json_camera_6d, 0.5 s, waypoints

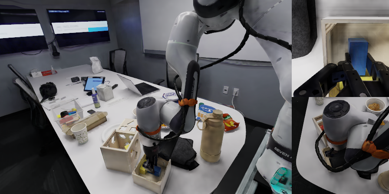R 36 328 650, 10 90 41, -46 41 -79, 29. Camera 603, -10 -90 -42
{"arm": {"position": [0.036, 0.328, 0.650], "rotation": [0.884, 0.111, -0.455, -0.457, 0.412, -0.788], "gripper": 0.029}}

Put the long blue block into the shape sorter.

{"arm": {"position": [0.034, 0.299, 0.637], "rotation": [0.883, 0.119, -0.454, -0.460, 0.413, -0.786], "gripper": 0.000}}
